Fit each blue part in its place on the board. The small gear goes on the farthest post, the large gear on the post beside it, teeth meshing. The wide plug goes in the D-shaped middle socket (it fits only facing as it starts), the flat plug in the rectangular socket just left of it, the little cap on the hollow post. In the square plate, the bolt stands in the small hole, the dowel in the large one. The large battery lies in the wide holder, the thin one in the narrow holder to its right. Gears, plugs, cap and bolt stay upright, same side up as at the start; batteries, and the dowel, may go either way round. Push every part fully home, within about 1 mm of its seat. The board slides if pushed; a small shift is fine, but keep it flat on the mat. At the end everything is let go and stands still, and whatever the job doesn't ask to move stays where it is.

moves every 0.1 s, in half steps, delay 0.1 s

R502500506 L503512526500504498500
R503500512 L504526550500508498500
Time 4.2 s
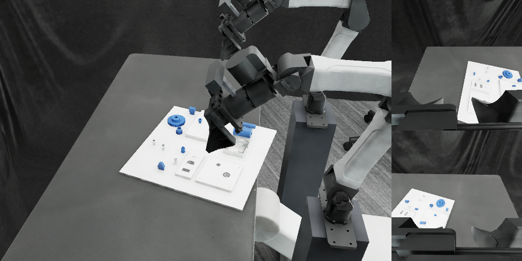C537 R521657552425566505510504599074 L513652435425565513514496599073

R507498522 L507538572500516496492
R511496530 L511554581500518492492
R513496533 L511560573498516490500
R515496535 L507560570498516490496
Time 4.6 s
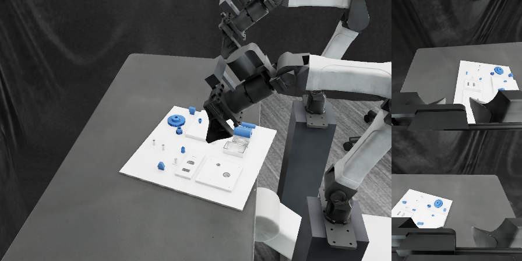C537 R522657556425566506511503599074 L514655446427565522525495597064

R517498535498494498500 L505564572497518488495
R516498537498494498500 L505566572497520488500
R520500537498492496500 L509568574495522488496
R523502535498492496500 L509568574495524488493
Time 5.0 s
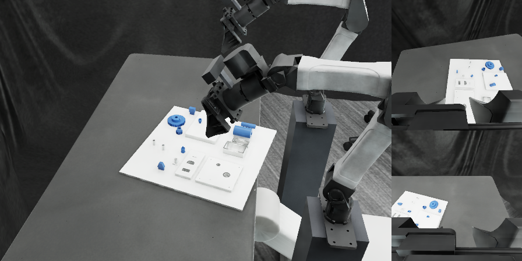C537 R523655565424564508513503599074 L515662460433568531538495592054

R523504535498492494500 L511564575495526488500
R523508535496492494500 L509562578495528488496
R521508533496490494500 L509560580494530490494
R519512531496490492500 L509554582494530490500
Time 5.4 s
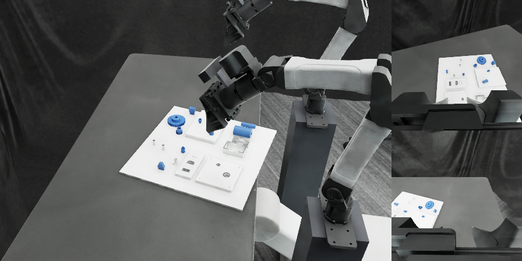C537 R526653572423563509513503599074 L516668470440571537548496587047

R517516527494490492500 L508550584496530492496
R513520523492490490500 L506542588498528494493
R513522521492492490500 L502536588498528498500
R511522514492492490500 L504536588498526498496
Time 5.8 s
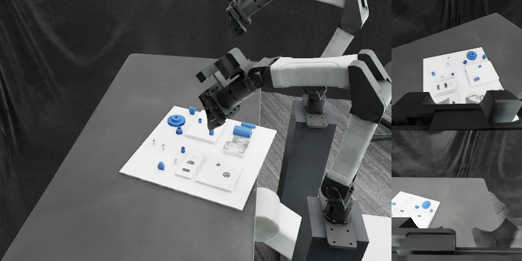C537 R528652579422563508512502599074 L518675482449575543560495580043

R510520506492492492500 L504542588498524496494
R510520502492494492500 L506546584498522496500
R506520498492494492500 L505552576498516496500
R504522496492496492500 L505552564498510496500
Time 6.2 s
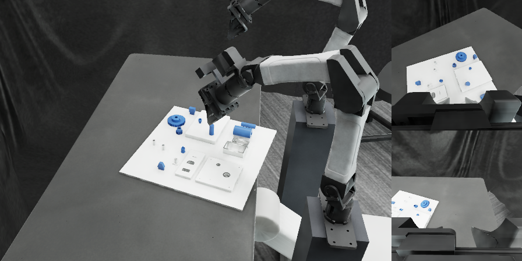C537 R529652581422563507511502599074 L518681495456576547569495572040

R504522494492496492500 L502548554500506496500
R504522494492496492500 L498540544
R504522496492496492500 L497530534
R504522496492498492500 L497528524
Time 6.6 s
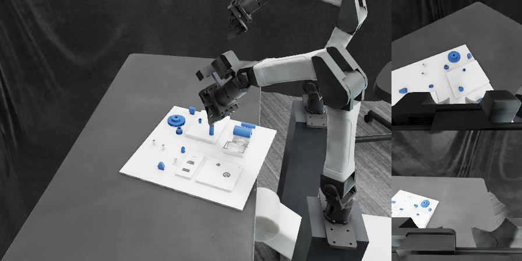C537 R529652581422563507510502599074 L519688502459577549573495569040

R504520496494498492500 L495528520
R504512496496498494500 L495530514
R502506496 L498536510
L500538508496498496500
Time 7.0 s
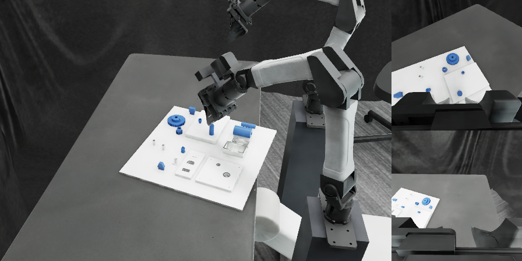C537 R530655581425566504509505599074 L518689505459576550573494568040

L502540506494498496500
L504542504494498496500
L504536502494498496500
L504528500496498496500
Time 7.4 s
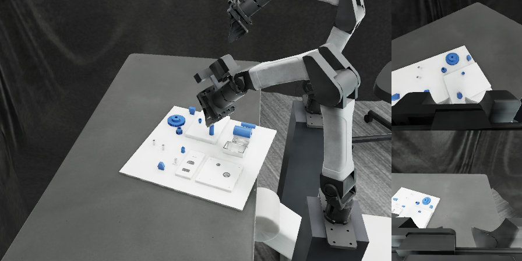C537 R530655581425566504509505599074 L517692506459576550573494568040

L506526498496498496500
L506526498496498496500
L508526498494498496500
L508528496494498496500
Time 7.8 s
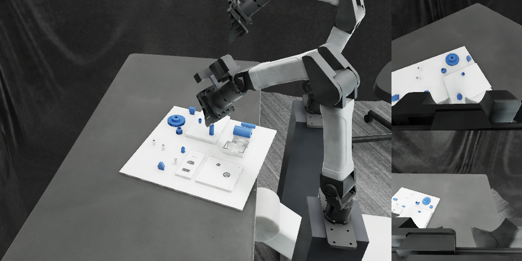C537 R530655581425566504509505599074 L517692506458576550573494568040

L508526496494500496500
L506520496
L504512494
L504508494
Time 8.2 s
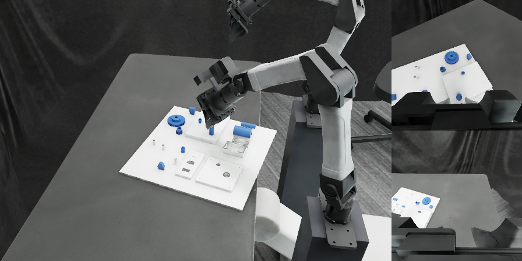C537 R530655581425566504509505599074 L517694506459577549572495569040

L502506496
hold
hold
hold
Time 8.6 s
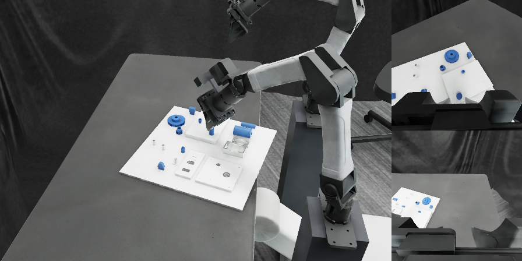C537 R530655581425566504509505599074 L518695506460578548572495569040

L498508506500500498491
L498514510500500498491
L497520512
L497516516
L495506516
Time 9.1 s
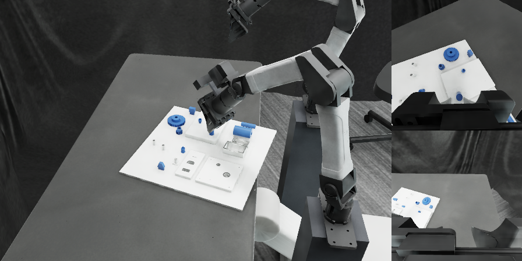C537 R530655581425566504509505599074 L518698506461579547572495569031

L495506514504502502495
L494506510504502502495
L496510508
L498510506
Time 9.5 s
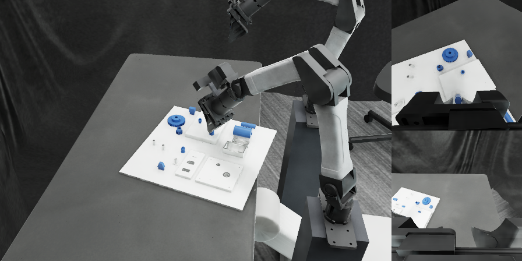C537 R530655581425566504509505599074 L517700508460578548573494569024

L500508504
hold
hold
hold
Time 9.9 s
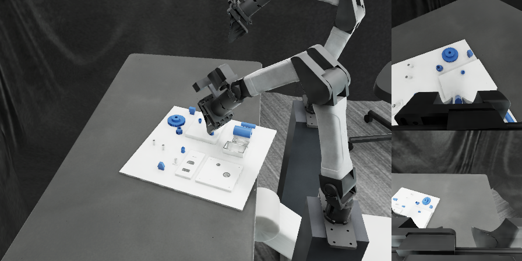C537 R530655581425566504509505599074 L517701508460578548573494569025

hold
hold
L502502498500500500475
L500502498500500500475
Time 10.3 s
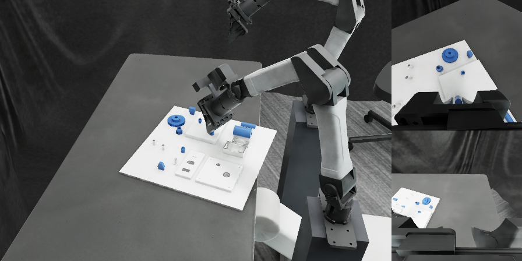C537 R530654581425566504509505599074 L517701508460578549573494568019

L500500498500500500486
L500500498498500498488
L500500496498500500488
L500500498498500500488
hold
L498472502502500502490
L494446508506500504490
L492424508508500506490
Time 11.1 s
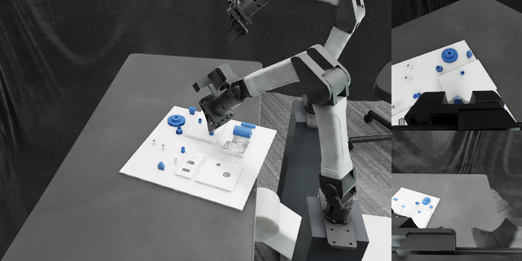C537 R530654581425566504509505599074 L517701508460578549573494568013

L490404510512500509490
L492392490510496510490
L495384470510492508490
L502406444506486506490
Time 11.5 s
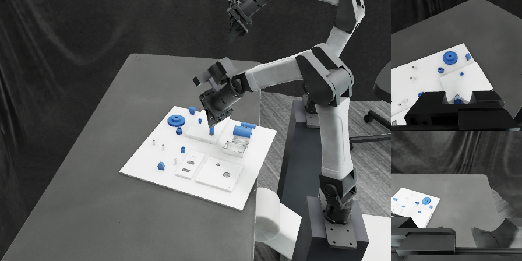C537 R530654581425566504509505599074 L517694508460577549573494568013

L505432422504482502490
L510460406500478498490
L513482424496482496490
L517492425496480494490
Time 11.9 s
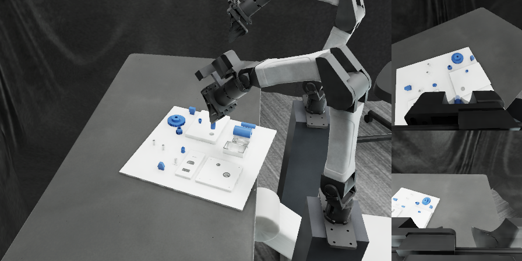C537 R530654581425566504509505599074 L518685498456576548568494573013

L517490423496478496490
L522488407498474496490
L511480424500478498490
L509480426500478500490
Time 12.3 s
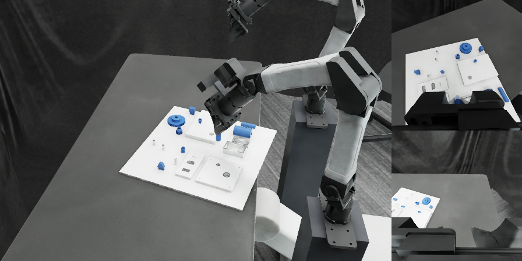C537 R530654581425566504509505599074 L521687486456580541561494579013

L511484426498478498490
L520492411496476496490
L515488429498480498490
L515492435498486498490
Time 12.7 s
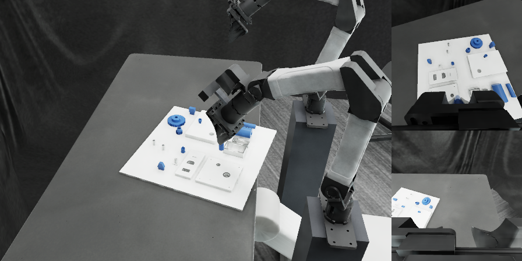C537 R530655581425566504509505599074 L523687475454582535553494585013

L512496442500490500490
L512502442500492500490
L512500446
L507494466502498502490
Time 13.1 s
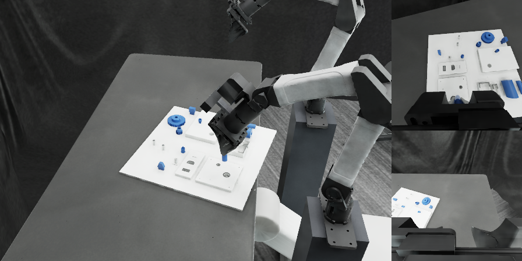C537 R530655581425566504509505599074 L525689466453583529546495588013

L505496484
L502500494504502502490
L502504498
L498502500
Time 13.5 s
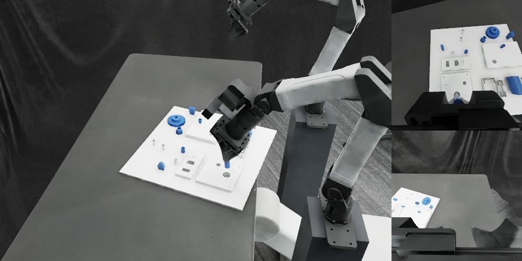C537 R530655581425566504509505599074 L527691462455585528546495589013

L494502502504500504490
L492502502504500504490
L490502502504500504490
L490502502504500504490
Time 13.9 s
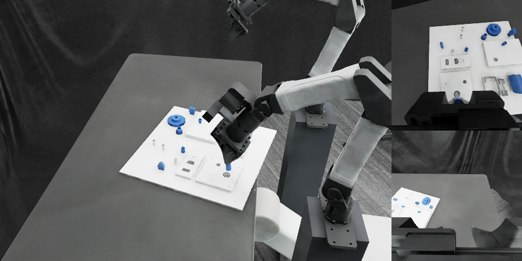C537 R530655581425566504509505599074 L527693462455585528546495589013

L492500502
L492496502504500504490
L492494502504500504490
L492494502504500504490
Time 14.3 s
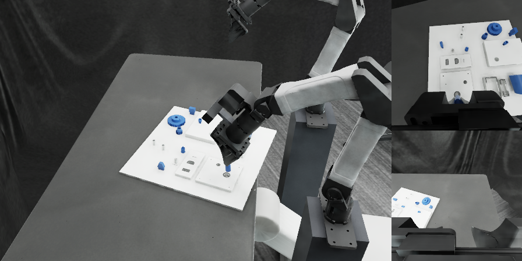C537 R530655581425566504509505599074 L527694462455585528546495589013

L494496502
L496496502
L498496502
L500496500
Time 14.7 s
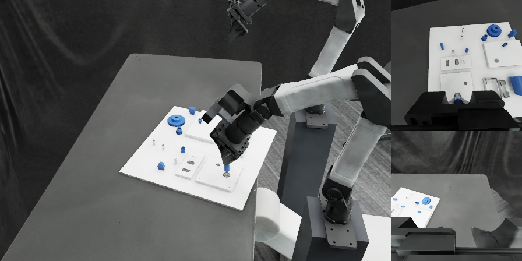C537 R530655581425566504509505599074 L526694462454584529546495589013

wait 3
L500496500
L500496500
L500496500
hold
hold
